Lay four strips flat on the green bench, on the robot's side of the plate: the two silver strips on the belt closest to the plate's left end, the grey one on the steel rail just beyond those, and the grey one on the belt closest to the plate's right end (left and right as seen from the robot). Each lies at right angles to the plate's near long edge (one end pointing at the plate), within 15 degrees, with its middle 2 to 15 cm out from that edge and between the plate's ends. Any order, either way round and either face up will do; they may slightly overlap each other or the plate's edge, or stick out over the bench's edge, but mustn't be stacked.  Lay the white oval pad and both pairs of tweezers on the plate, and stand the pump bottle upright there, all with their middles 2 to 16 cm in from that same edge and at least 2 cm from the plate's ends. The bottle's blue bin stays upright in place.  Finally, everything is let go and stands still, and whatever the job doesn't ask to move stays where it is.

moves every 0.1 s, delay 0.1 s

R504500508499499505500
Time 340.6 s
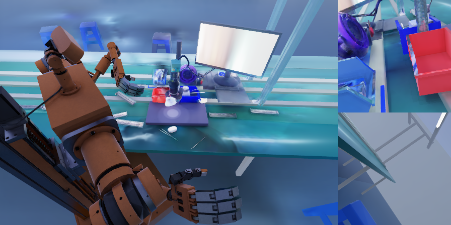C547 R546686321577533555443496582114e469698264 L439687507575538555566469431121e362680496

R509502516497498511500
R515501526496496517500
R518501533495495522500
R519501538494494524500
R520501540494494525500
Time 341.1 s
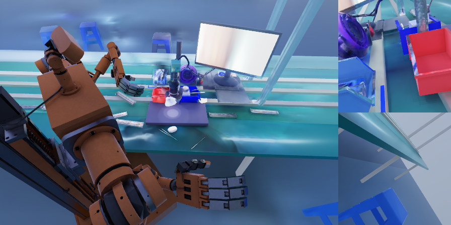C547 R553686333562556556442485580114e467697265 L439687507575538555566469431121e362680496

R520499541494493525500
R519498542494491525500
R517497542494490524500
R515496542495489522500
R513494539496488520500
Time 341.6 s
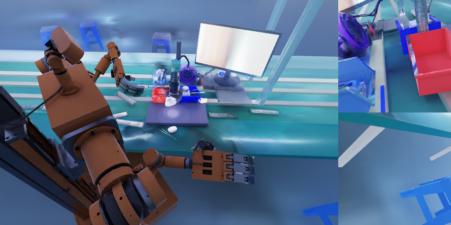C547 R563686352522583551443469576114e465698277 L439687507575538555566469431121e362680496

R511492537496487519500
R508491534497486518500
R506489532498485516500
R503488527499484514500
R501486525500483514500
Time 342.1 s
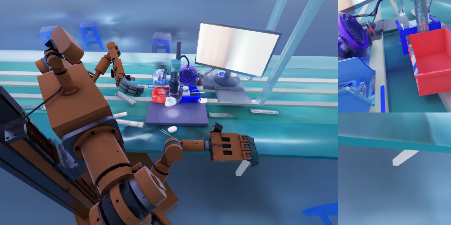C547 R568683368481588543439455565114e474696295 L439687507575538555566469431121e362680496

R497485520501482512500
R495483516502481511500
R491482510503480509500
R488480508505479508500
R484480502505479506500
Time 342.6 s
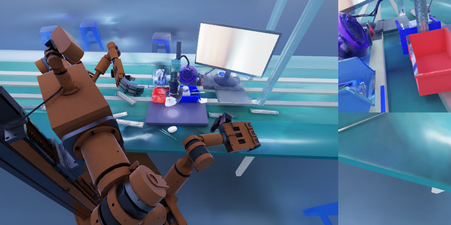C547 R565675376447579532431438538114e495692299 L439687507575538555566469431121e362680496

R481477498507478504500
R476477494509478503500
R473475491510478502500
R469475487512478500500
R467474485514479499500
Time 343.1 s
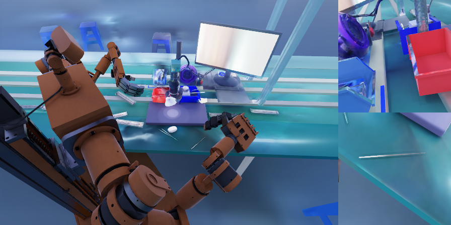C547 R554663373434572521427432503114e505691290 L439687507575538555566469431121e362680496

R468476485514482498500
R470478485513484498500
R476484488510487498500
R482488491508491499500
R491494495505496500500
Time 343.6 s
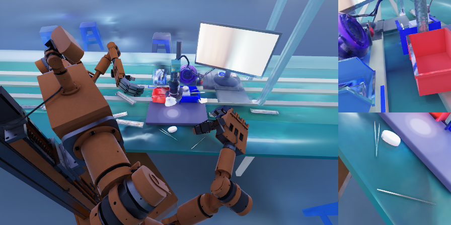C547 R538652366431570517429438466114e501693280 L439687507575538555566469431121e362680496

R497498499
hold
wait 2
R498503503501495496500
R495508505501491492500
R492511508503486488491
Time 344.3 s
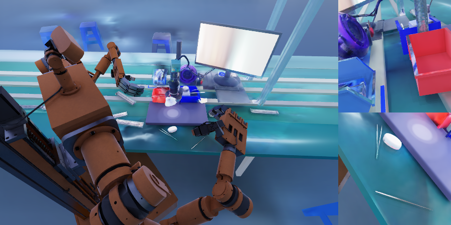C547 R538653366433573515428442462114e500693279 L439687507575538555566469431121e362680496

R490515511504483485491
R488516512504481485496
R487516513505480484494
R487517513506480483496
R487517513506480483494
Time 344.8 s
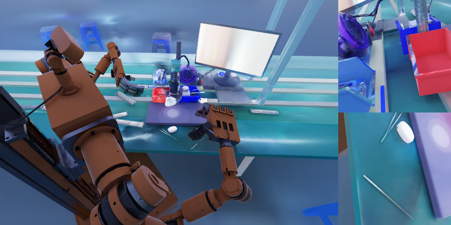C547 R533663371456590501431467435095e501693283 L439687507575538555566469431121e362680496

R487518513506481483500
R488518513506481483494
R487518513506480483489
R487519514507480482500
R488519514507481483496
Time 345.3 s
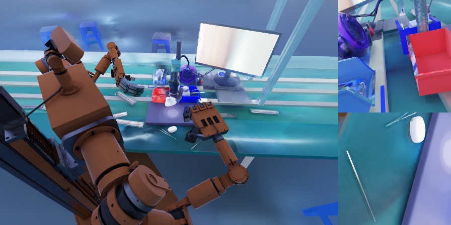C547 R527673378488599502453496412082e505690292 L439687507575538555566469431121e362680496

R488519513507481483495
R488519513507481482496
R488519514507481483494
R488520514506481483500
R488520514507481482500
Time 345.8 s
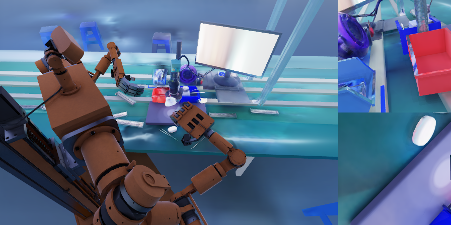C547 R521684385518597516489518402071e511686301 L439687507575538555566469431121e362680496

R488519515507481482500
R488520515506481483500
R488520516507480483500
R488520516507480483500
R489518515506483484500
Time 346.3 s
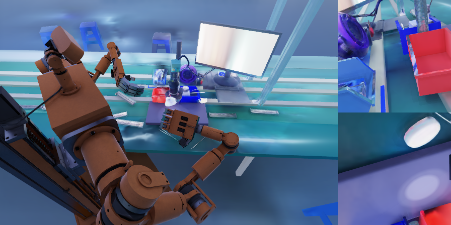C547 R515694394538583540531529410071e516681310 L439687507575538555566469431121e362680496

R491516514505485486500
R493512510504488490500
R495509507503491492500
R497505504501496496500
R499502501
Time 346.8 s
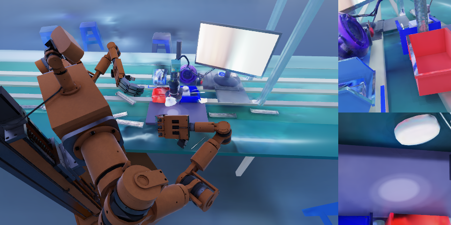C547 R510701399543571556556527422071e518676316 L439687507575538555566469431121e362680496

hold
hold
R499500510
R498500519
R497499525
R497499527
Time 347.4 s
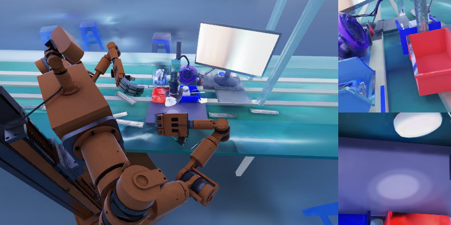C547 R510701404543571555556527422071e518674320 L439687507575538555566469431121e362680496

R497500526
R498502523
R499506513
R499509506
R500511502
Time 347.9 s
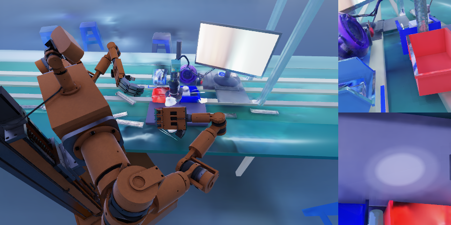C547 R509703415543571556556527422071e517669327 L439687507575538555566469431121e362680496

R500511500
R500506500
R500502500
hold
hold
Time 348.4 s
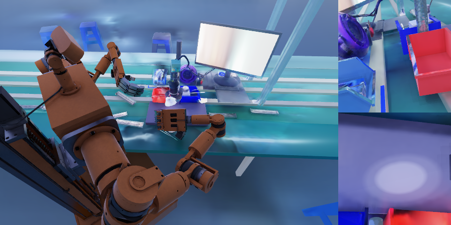C547 R509706415543571555556527422071e517669327 L439687507575538555566469431121e362680496

R500501500
R500502500
R500503500
R500503500
R500503500
R500502500
R500503500
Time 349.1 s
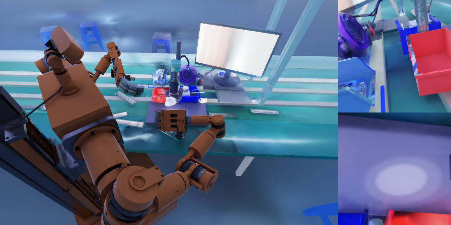C547 R509707415543571556556527422071e517669327 L439687507575538555566469431121e362680496

R500503500
R500503500
hold
R500502500
R500502500
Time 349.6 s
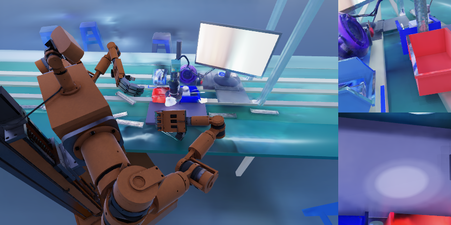C547 R509708415543571555556527422071e517669327 L439687507575538555566469431121e362680496

R500503500
R500503500
R500500500
R500500500
hold
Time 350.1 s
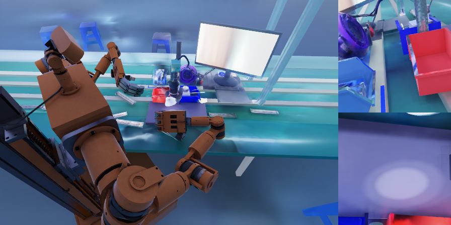C547 R509709415543571556556527422071e517669327 L439687507575538555566469431121e362680496

hold
R499499501500500500488
R498497501500500500488
R498500502500500500496
R497504503500500500493
R497504502
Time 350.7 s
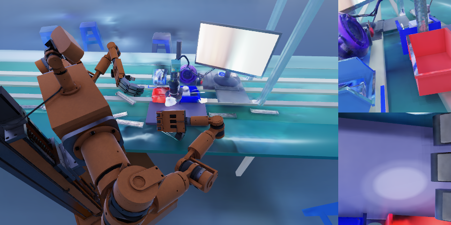C547 R508709416543571555556527422051e516669328 L439687507575538555566469431121e362680496

R497503502
R499502501500500500492
R499501500500500500492
R500500500500500500495
R500500500500500500491
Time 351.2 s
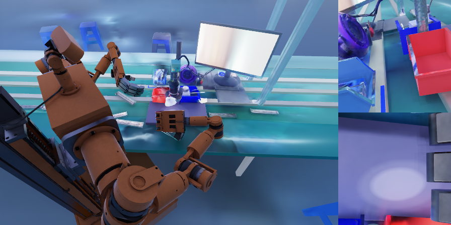C547 R507710416543571555556527422033e516669328 L439687507575538555566469431121e362680496

hold
hold
hold
hold
hold
R500500500500500500484
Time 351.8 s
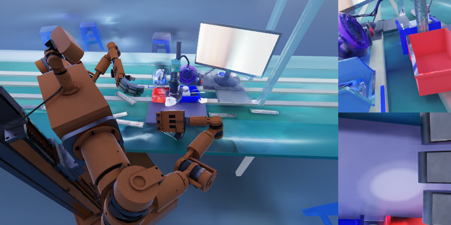C547 R507710416543571555556527422034e516669328 L439687507575538555566469431121e362680496

R500500500500500500484
hold
hold
hold
hold
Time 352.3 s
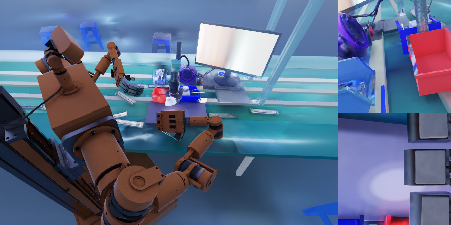C547 R507710416543571555556527422017e516669328 L439687507575538555566469431121e362680496

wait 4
R500496500
R500493500
R500488500
R500483500
R500484501
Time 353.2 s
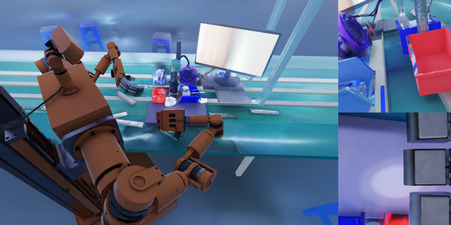C547 R507707416544572555556526421017e516669328 L439687507575538555566469431121e362680496

R500487501
R500493500
hold
hold
hold
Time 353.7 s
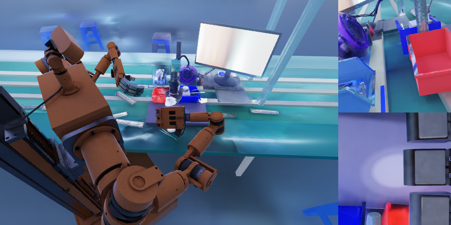C547 R508703416544571555556526421017e516668329 L439687507575538555566469431121e362680496

R501500499500500499519
R501501499500501498519
R501501499500502498521
R501500498500502498515
R502501498500502498518
R502503499499502498513
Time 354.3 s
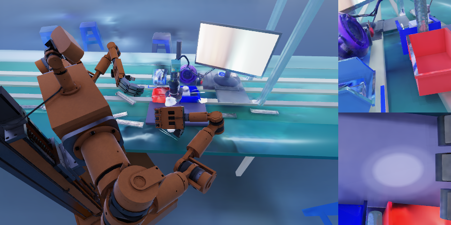C547 R507703416546570554555525421057e515670328 L439687507575538555566469431121e362680496

R501508499
R501511499
R500513500
R499513500
R497508502500500499494
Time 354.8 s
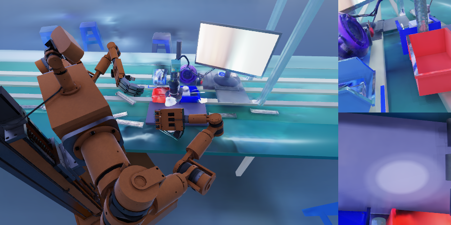C547 R508707416548570553554524420065e515671327 L439687507575538555566469431121e362680496

R495505504500500499494
R497503503
R499503501
R506502496
R511501492
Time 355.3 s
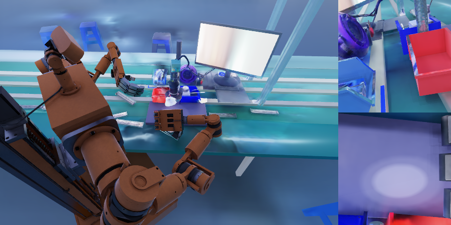C547 R507709417548569554555524420058e514672327 L439687507575538555566469431121e362680496

R514500490
R514500490
R514500490
R514500491
R514500491
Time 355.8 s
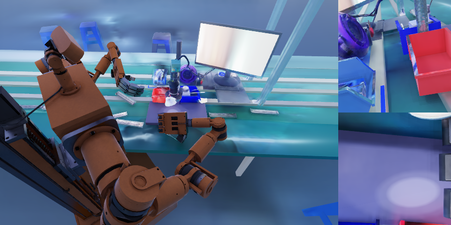C547 R513710412548570553555523420058e517671324 L439687507575538555566469431121e362680496

R514500491
R514500490
R514500490
R512500492
R511500493
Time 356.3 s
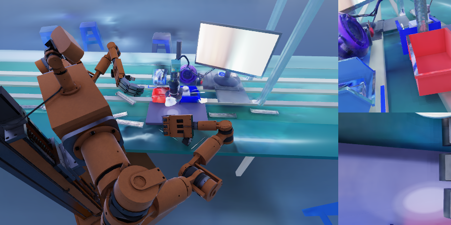C547 R520710407548570553555523420058e520670322 L439687507575538555566469431121e362680496

R505498497
R500495500
R497491502500500500508
R497489502500499501508
R498483500501499502500
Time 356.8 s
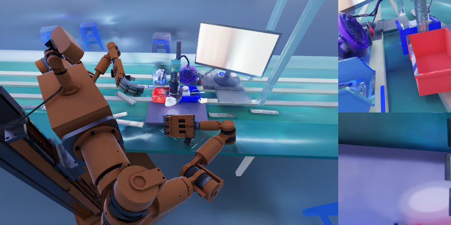C547 R522708406548570553555523420065e521670322 L439687507575538555566469431121e362680496

R499478499502499504500
R499486491501507505500
R500494484500515505500
R500504479496520508500
R499508477493522511500
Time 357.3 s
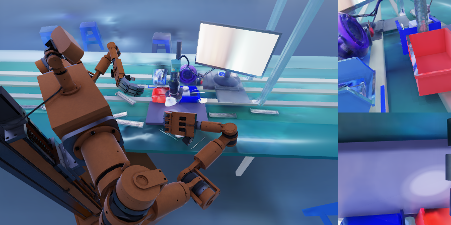C547 R521701402548575546541528413065e518675317 L439687507575538555566469431121e362680496

R498507481493519510500
R498505486493517508500
R498502492494513505500
R498501495495510504500
R499500498497505502500
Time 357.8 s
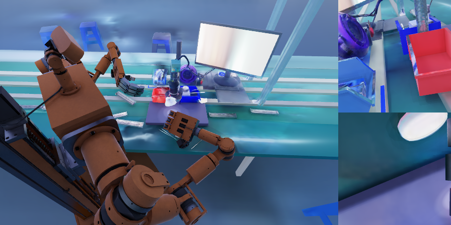C547 R520703395546586522509520402065e508685308 L439687507575538555566469431121e362680496

hold
hold
hold
R501501507500504501500
R501502516501508503500
R501503520501510505500
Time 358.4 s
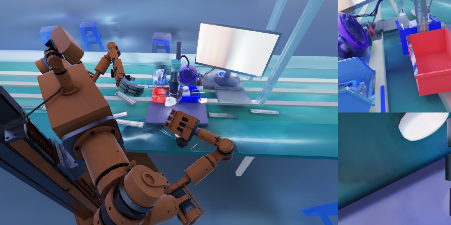C547 R520703397544588518502519402065e506686308 L439687507575538555566469431121e362680496

R501503521500510505500
R500506514500507503500
R499510506500503501500
R499511501
R500511500
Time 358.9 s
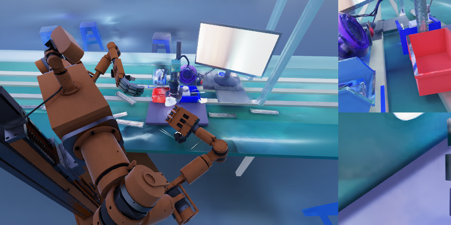C547 R520706404542590514490519402065e501687310 L439687507575538555566469431121e362680496

R500511500
R500511500
R500507501500500500491
R500503502500500500491
R500502503500500500496
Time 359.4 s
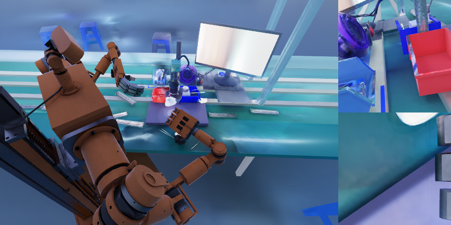C547 R520711404542590514490520402055e500688309 L439687507575538555566469431121e362680496

R499502504500500500493
R499502503
R499501503
R500500502500501500492
R500500501500500500492
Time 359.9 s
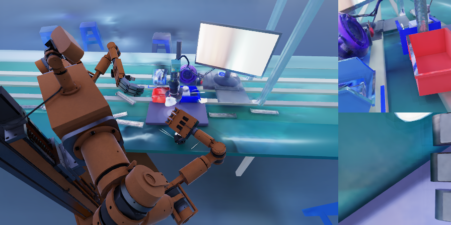C547 R520712406541590514489520403043e500688310 L439687507575538555566469431121e362680496

R500500500500500500495
R500500500500500500492
hold
hold
hold
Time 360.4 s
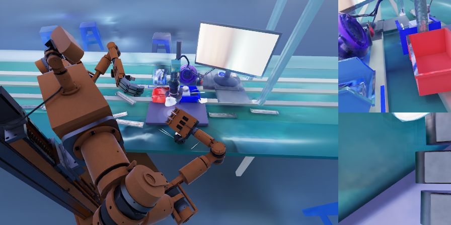C547 R520712406541590513489520403032e500688310 L439687507575538555566469431121e362680496

hold
hold
R500500500500500500486
R500500500500500500486
hold
hold
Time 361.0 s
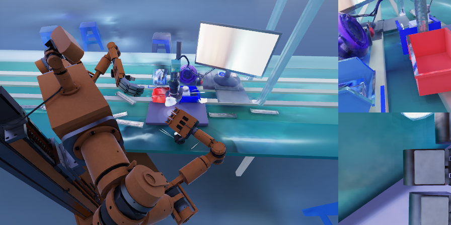C547 R520712406541590513489520403018e500688310 L439687507575538555566469431121e362680496

hold
hold
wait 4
R500496500
R500493500
R500487500
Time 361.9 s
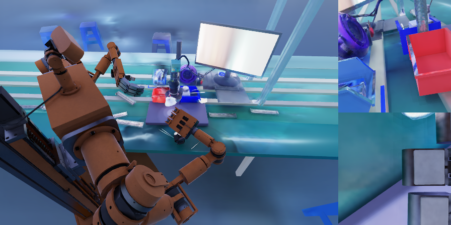C547 R520712406541590513489519402017e500688310 L439687507575538555566469431121e362680496

R500482500
R500484500
R500488500
R500494500
R501498501
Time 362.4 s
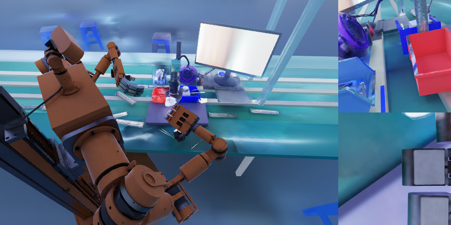C547 R519705406541590513489519402017e501687311 L439687507575538555566469431121e362680496

hold
hold
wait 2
R496501490499501501500
R492502481498502503500
R481501473496503502500
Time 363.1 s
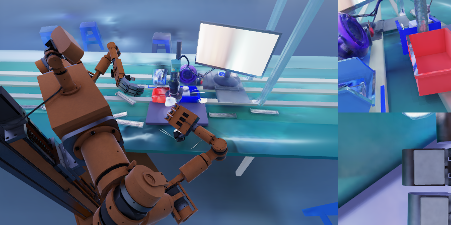C547 R518704403540591512488518402017e499688310 L439687507575538555566469431121e362680496

R472499468494503501500
R458494479491503497500
R448489492489503494500
R449486515492508493500
R456487531494513492500
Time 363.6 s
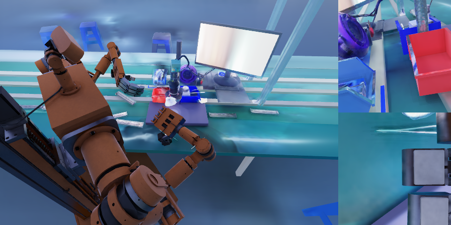C547 R499701394544590495481504402017e485693306 L439687507575538555566469431121e362680496

R464490543499517493500
R471494551504518494500e470501502
R477500554509516497500e480503494
R483505555512512499500
R487509549510508502500
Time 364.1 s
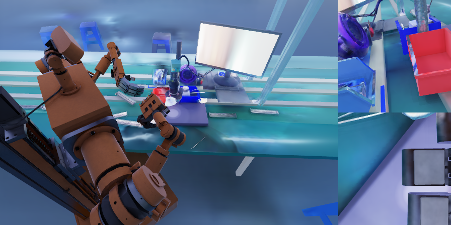C547 R483698419549586487455512412017e470693309 L439687507575538555566469431121e362680496

R489509545509504504500e507500503
R492511535506502504500e522502503
R497511526503501503500
R499511514
R499511506e514502496
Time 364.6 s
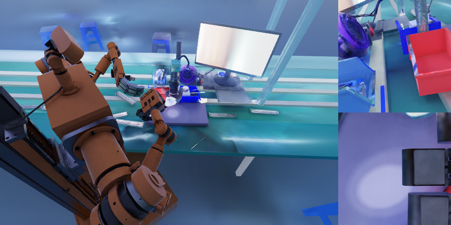C547 R479705437544590493449519416017e471693310 L439687507575538555566469431121e362680496

R499507502501500501505e517503494
R502502500501500500505
R500501499500500500528
R500499500500500500529
R500498500500500500521e514500499
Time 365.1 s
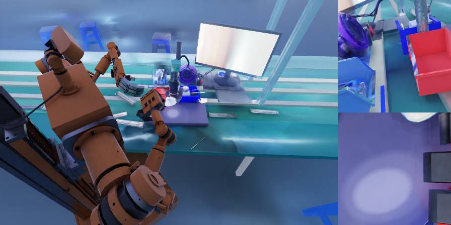C547 R479706439543590494448519416045e475693309 L439687507575538555566469431121e362680496

R500498500500500500512e517501499
R502499500
hold
hold
hold
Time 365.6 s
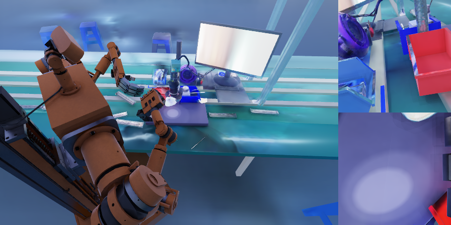C547 R479706438543590494448519416062e479693309 L439687507575538555566469431121e362680496

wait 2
R500490500
R500480500
R499477490502501500508
R499478479504503500508e504507480
R496489460505506502500e495513457
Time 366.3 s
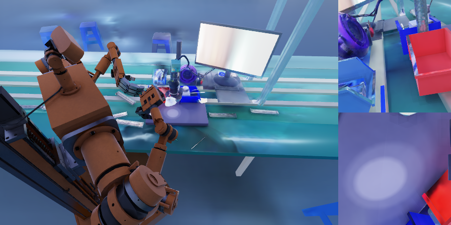C547 R478698436542591495447520418068e477694306 L439687507575538555566469431121e362680496

R495496447505509502500
R493508440502512504507
R494516439500514504507e463503431
R500523441498517506500e459495432
R505525443497519508505
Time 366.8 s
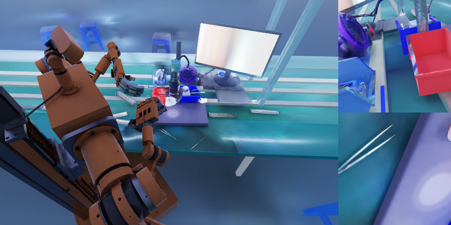C547 R475699408535593492430520431075e464697278 L439687507575538555566469431121e362680496

R516518454499522511506
R526512465501524512500
R534505480503525512500
R537501490504524513500
R535500496504521512500e469488520
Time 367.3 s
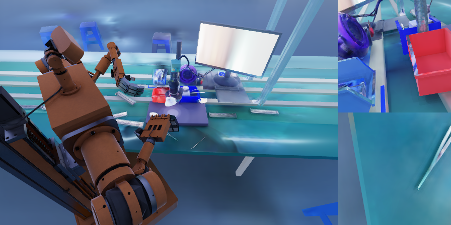C547 R487706390509598484406503466080e440689261 L439687507575538555566469431121e362680496

R531501499504518511500e475490525
R522505500502512506500
R512508501501507504500
R506506500500503502500
R501502500
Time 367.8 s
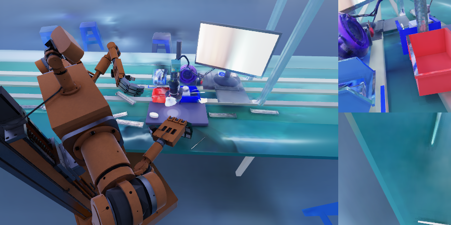C547 R500708389493599488401491489080e430684270 L439687507575538555566469431121e362680496

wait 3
R500501500
R500502500
R501502500500501500500
R501502499
R500503499
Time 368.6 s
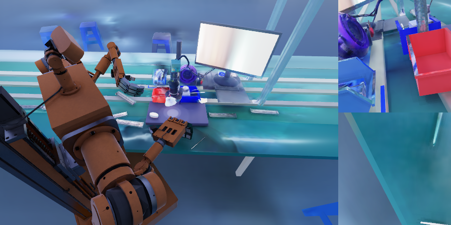C547 R500708389492599489401491490080e430684270 L439687507575538555566469431121e362680496

R500503500
R500503500500501500500
R501502500
R501502500
R500503500
